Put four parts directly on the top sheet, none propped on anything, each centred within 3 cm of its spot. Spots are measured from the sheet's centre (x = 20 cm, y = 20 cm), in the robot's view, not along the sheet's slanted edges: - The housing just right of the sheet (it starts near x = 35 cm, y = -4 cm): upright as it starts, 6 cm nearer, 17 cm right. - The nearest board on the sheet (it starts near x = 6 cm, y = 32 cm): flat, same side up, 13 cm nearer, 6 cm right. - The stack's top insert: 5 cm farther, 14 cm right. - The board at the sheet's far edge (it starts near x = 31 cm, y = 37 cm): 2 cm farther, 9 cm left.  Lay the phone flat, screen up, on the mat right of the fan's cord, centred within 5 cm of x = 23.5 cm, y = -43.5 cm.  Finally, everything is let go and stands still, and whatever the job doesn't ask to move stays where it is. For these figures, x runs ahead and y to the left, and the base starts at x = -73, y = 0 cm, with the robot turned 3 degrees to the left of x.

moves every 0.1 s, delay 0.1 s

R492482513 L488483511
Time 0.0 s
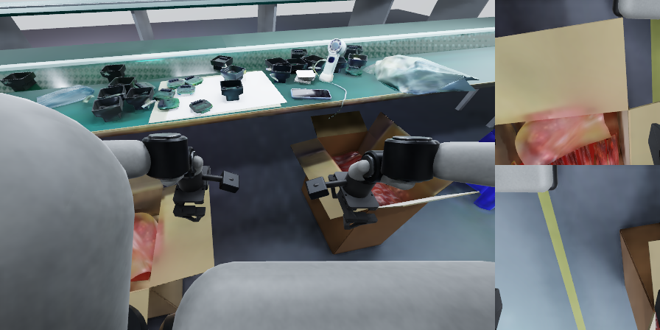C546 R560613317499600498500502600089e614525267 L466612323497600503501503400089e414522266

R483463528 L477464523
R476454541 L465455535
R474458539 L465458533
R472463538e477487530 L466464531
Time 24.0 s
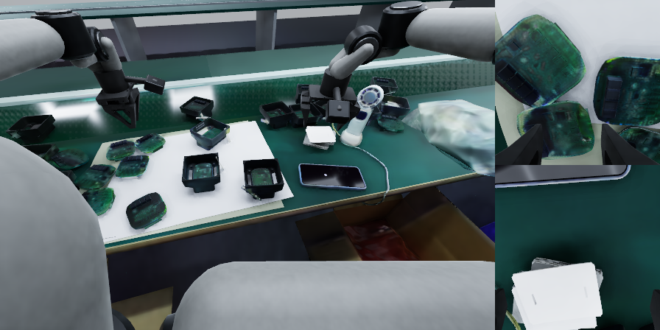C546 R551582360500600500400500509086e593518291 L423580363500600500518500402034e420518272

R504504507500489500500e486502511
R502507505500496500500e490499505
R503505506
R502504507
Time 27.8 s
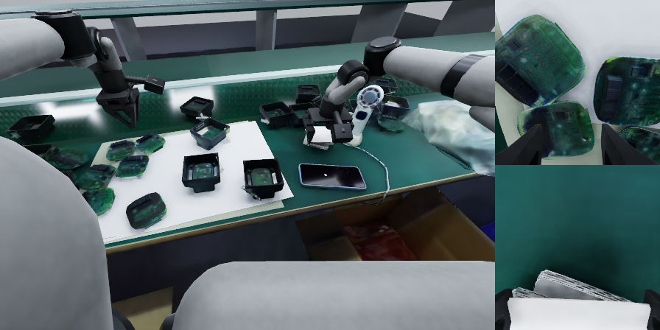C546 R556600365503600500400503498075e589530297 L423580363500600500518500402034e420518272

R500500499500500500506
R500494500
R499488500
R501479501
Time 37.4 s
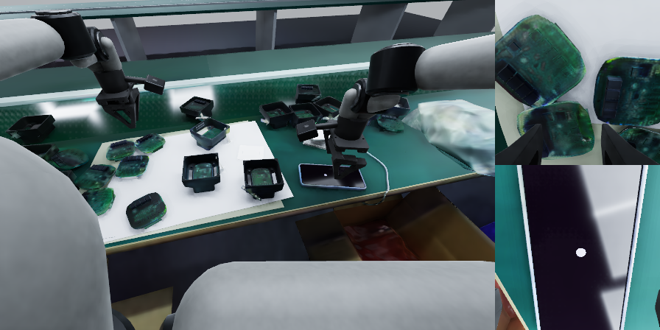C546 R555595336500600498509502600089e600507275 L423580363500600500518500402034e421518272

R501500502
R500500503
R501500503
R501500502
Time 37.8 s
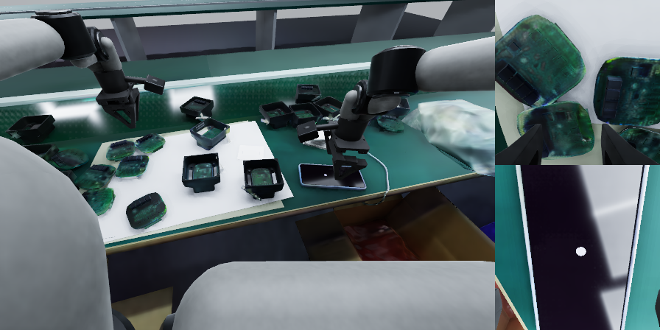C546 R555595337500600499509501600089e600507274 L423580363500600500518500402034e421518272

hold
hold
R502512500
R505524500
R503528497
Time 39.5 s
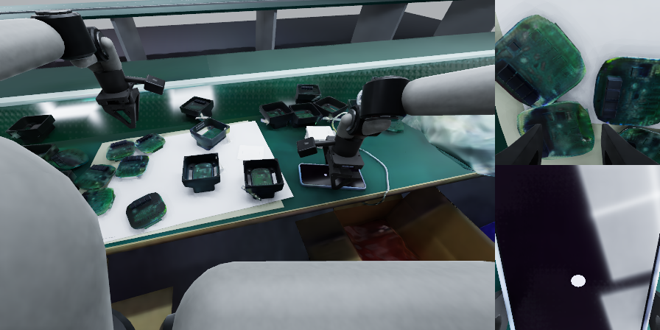C546 R557606336500600500510500600078e601513278 L423580363500600500518500402034e421518272

R499494500500500500492
R499489500
R500479500
R500471500
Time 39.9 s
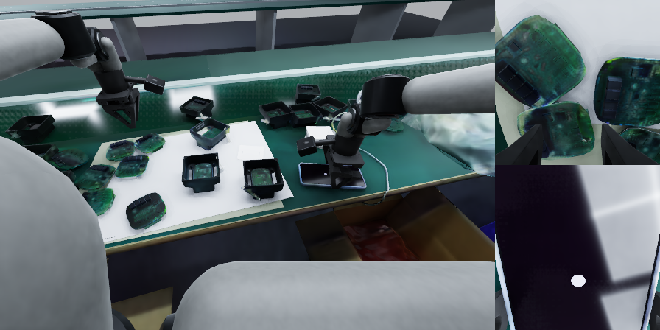C546 R556605336500600499509501600078e601512277 L423580363500600500518500402034e421518272

R500478501
R502489501
R501497498
R501498497
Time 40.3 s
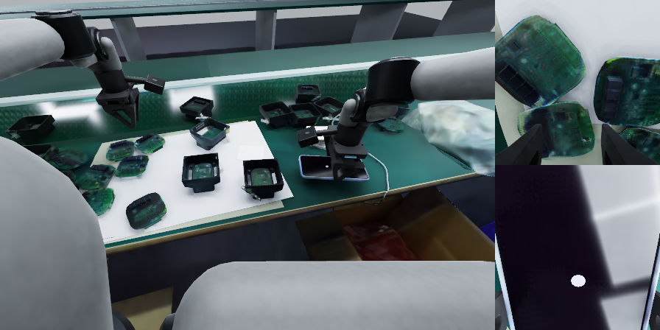C546 R556599337500600500509500600078e600509275 L423580363500600500518500402034e421518272

R501498499
hold
hold
hold
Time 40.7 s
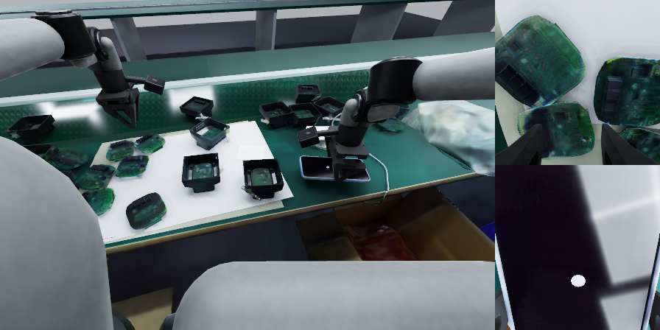C546 R556598337500600500509500600078e601508274 L423580363500600500518500402034e421518272

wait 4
R515500503500498500490
R529500506500496500490
R542500510501496498490
R542501508501496499490
R538501507501495499490
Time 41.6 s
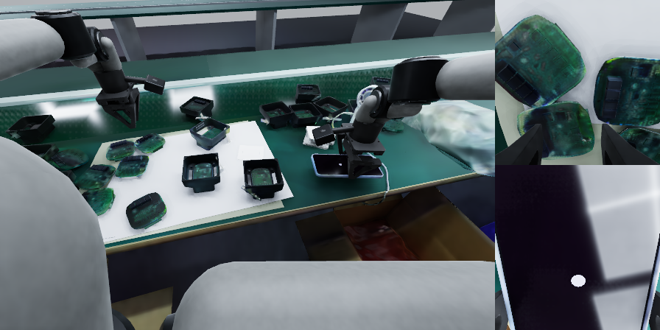C546 R568598339500600499502501600078e604508269 L423580363500600500518500402034e421518272

R539502507500495499490
R539502507500495499490
R540503506500496500490
R539503506499496500490
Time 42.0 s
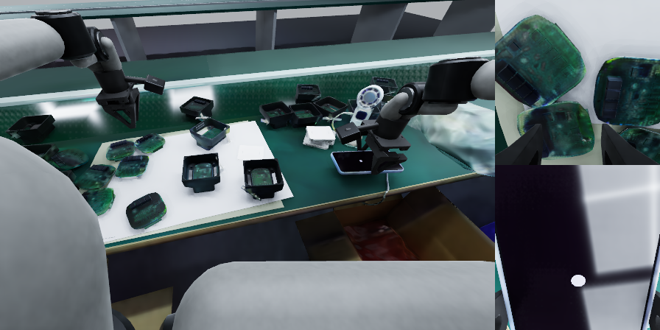C546 R583598342500600500494500600078e606508265 L423580363500600500518500402034e420518272

R539502506499496499490
R538502507500495499490
R538503506500495499490
R539503505500495499490
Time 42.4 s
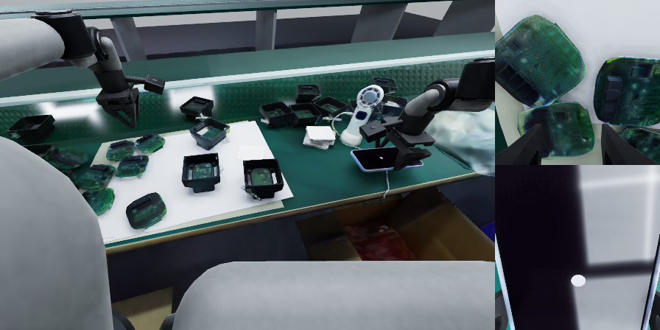C546 R595597345500600500488500599078e608509263 L423580363500600500518500402034e420518272

R538504505500495500490
R538503505499495500490
R539505505499495499490
R538507505499494499490
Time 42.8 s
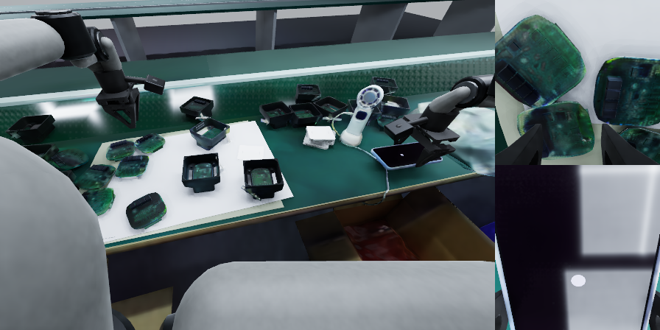C546 R613597348500600501480499598078e610512265 L423580363500600500518500402034e420518272

R534508505499494500490
R525517503499496500490
R517526503e503519512
R506525501e503516508
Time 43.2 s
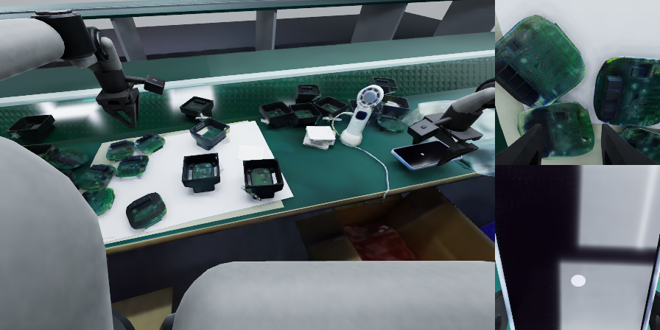C546 R625600350501600501476500597078e610516267 L423580363500600500518500402034e420518272

R500520499
R499510499
R499506502
R500504502500500499514
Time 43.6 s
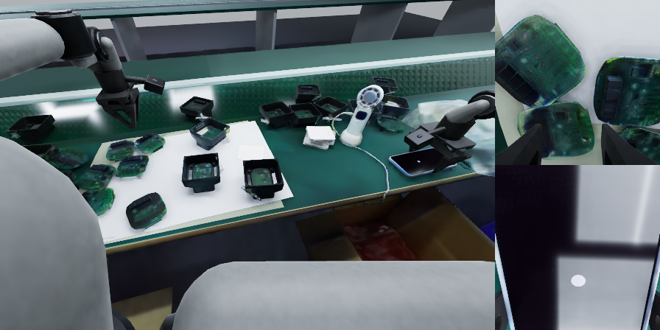C546 R625605349500600499475501597078e611519269 L423580363500600500518500402034e420518272

R500504501500500500513
R499503500500499500510
R500503500
R500504500
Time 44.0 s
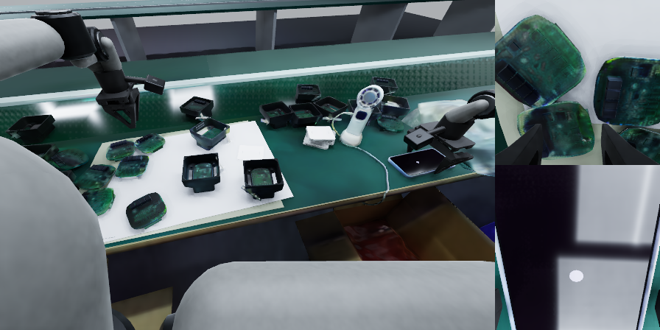C546 R626605350500600500475500597089e611519269 L423580363500600500518500402034e420518272

R500504500
R499496500
R499486500
R500471500
R499461499
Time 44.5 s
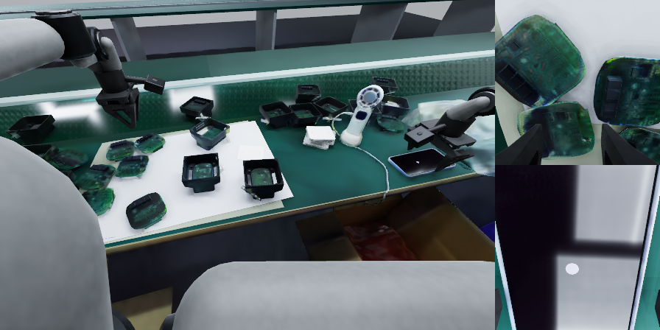C546 R625601350500600499474501596089e611518269 L423580363500600500518500402034e420518272

R502472499
R501489499
R499502497
R499504496
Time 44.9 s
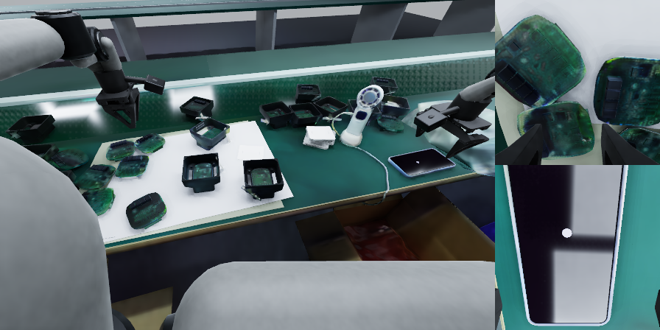C546 R625593351501600502474499597089e610515267 L423580363500600500518500402034e420518272

R499503497
R499503497
R500502497
R500501498
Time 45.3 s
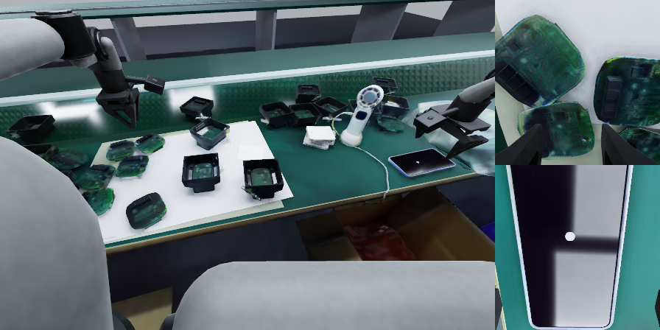C546 R625593351500600500474500597089e611515267 L423580363500600500518500402034e421518272

hold
hold
R500487493 L498502504500494500500
R500473487 L496504507500488500500
R503467489 L498504508500488500500
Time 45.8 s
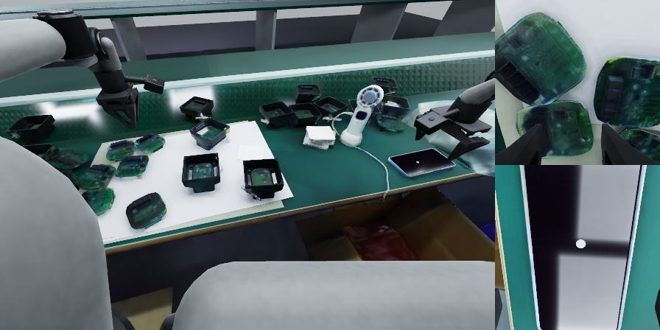C546 R624592348500600498473502596089e611514265 L422580363500600500524500403034e421518273

R504468486 L499503509500489500500
R501474477 L498503509500487500500
R502479477 L498503508500489500500
R504478476 L499504507500489500500e510498511
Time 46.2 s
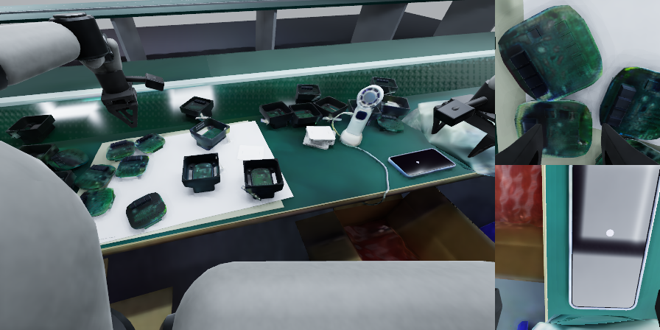C546 R625580339500600499473501596089e611508254 L420582367500600500542500409034e424520278

R502478474 L499503508500487500500e512497512
R503481475 L500501508501488500500
R504488487 L502500510501487500500
R501495497 L499503510501484499500
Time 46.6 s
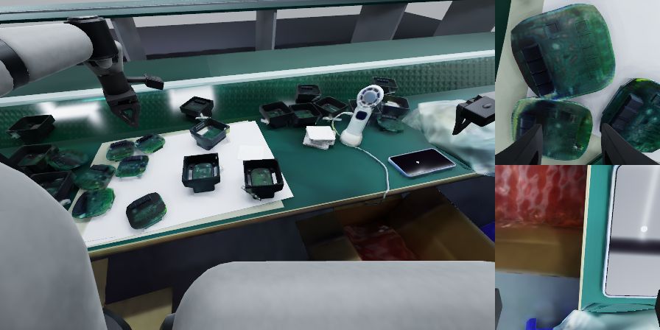C546 R626574330500600500475500597089e612505245 L419584369500600499559499419034e428520282

L499505509501482500500
L499505509500482500500
L500509509500490500500
L501511508
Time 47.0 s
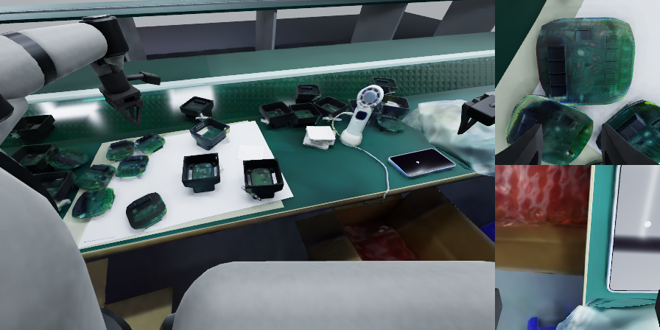C546 R626574330500600500475500597089e612504243 L418585372500600500575500434034e431522287

L500512505e508502507
L497510504e508500506
L500507503
L502503505
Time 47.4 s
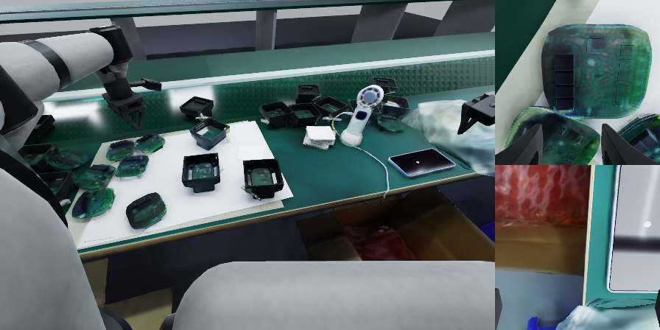C546 R626574330500600500475500597089e612504243 L417590373500600499576499435034e434524290

L502504505
L499504504
L499505504
L499505503
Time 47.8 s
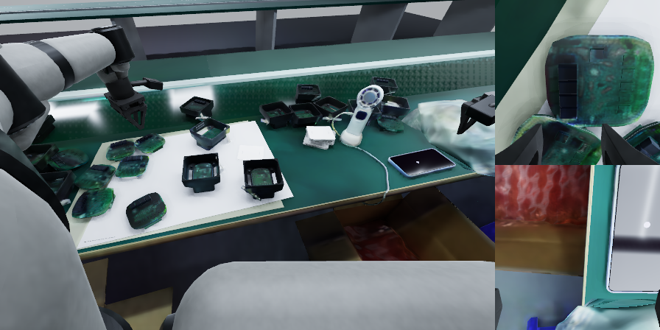C546 R625574330500600500475500597089e612504243 L417590375501600500576499435034e435524291

L500503502
L500502502
hold
hold
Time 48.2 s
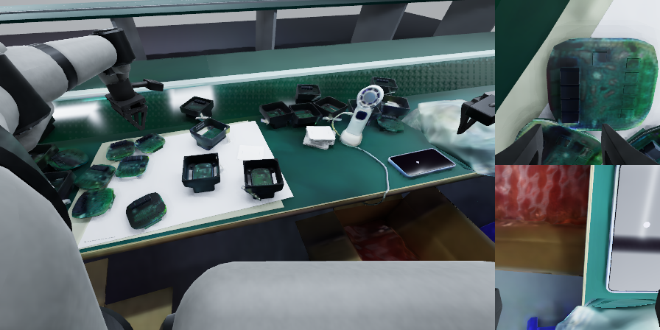C546 R625574330500600500475500597089e612504243 L417591375501600500576499435034e435525292

hold
L499512501
L498524501
L500528499
L501523499
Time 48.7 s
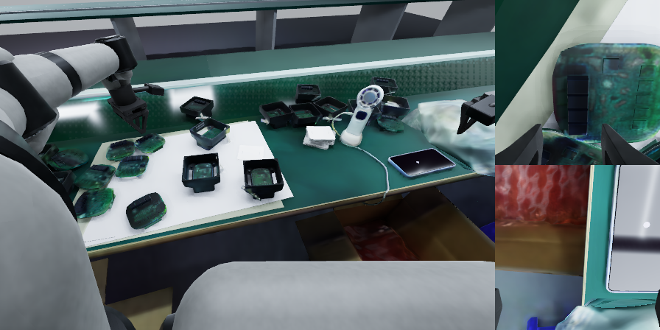C546 R625574330500600500475500597089e612504243 L416596375499600500576501435034e435527292

L502514500
L502510500
L502505501
L502503501
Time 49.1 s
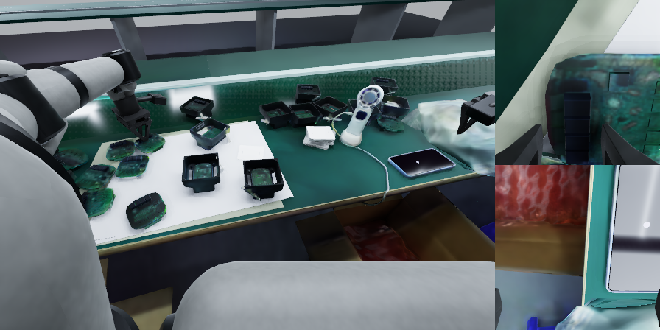C546 R625574330500600500475500597089e612504243 L416602375499600500576500435034e435530293

L502502500500500499494
L501501500500500500494
L501500500500500500488
L501500500500500500488
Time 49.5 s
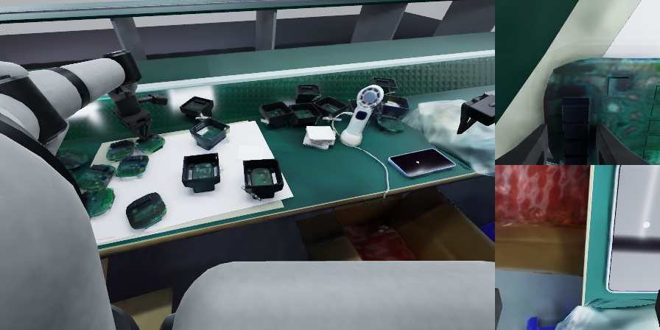C546 R625574330500600500475500597089e612504243 L416602375499600500576500435026e435531293

L501500500500500500488
L501500500500500499490
L501500500500500500492
L501500500500500500495
